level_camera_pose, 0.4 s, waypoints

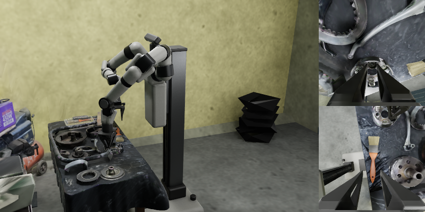R -243 729 1771, 12 90 -41, -97 2 -24, 44. L -269 796 1555, 0 100 -1, 29 1 96, 23. Base. Camera 816, 0 34 94, 100 0 0
R439682693512590459403502476044 L433699639500600499529501596023 B500500500

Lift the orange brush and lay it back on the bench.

R439681693511591459403501476045 L433699639500600500529500596016
